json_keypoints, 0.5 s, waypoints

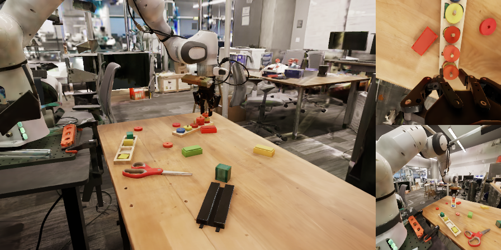R 690 101 57, 1 0 -100, -56 83 0, 36. Camera 329 -934 389, 24 91 -34, 97 -26 0
{"arm": {"points": [688.9, 100.9, 177.0, 705.5, 78.0, 57.0, 674.4, 124.4, 56.9]}}

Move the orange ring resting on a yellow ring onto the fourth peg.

{"arm": {"points": [663.8, 87.5, 227.1, 675.5, 69.4, 107.0, 650.9, 106.2, 107.2]}}
